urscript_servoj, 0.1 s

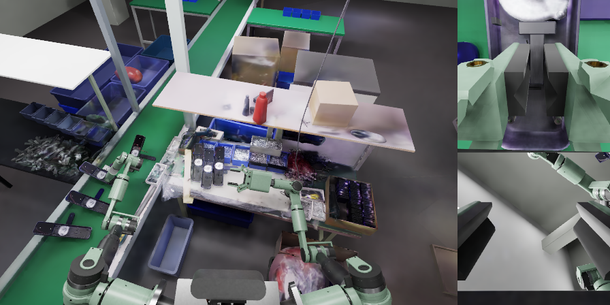R joints 133 -93 -75 -61 97 82 56, 522 -3 296, 3 99 17, -71 14 -69, 58. L joints 35 76 -89 -48 15 95 -76, 655 709 49, 17 55 -82, 96 -29 0, 9. Camera -108 5 1244, 63 0 -77, 2 -100 2
servoj([2.3191, -1.6211, -1.3050, -1.0726, 1.6848, 1.4336, 0.9818]) # right
rq_move(60) # right
servoj([0.6161, 1.3279, -1.5561, -0.8396, 0.2618, 1.6534, -1.3193]) # left
rq_move(223) # left

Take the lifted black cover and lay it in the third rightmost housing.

rq_move(53) # right
servoj([0.6173, 1.3282, -1.5558, -0.8377, 0.2612, 1.6514, -1.3205]) # left
rq_move(182) # left
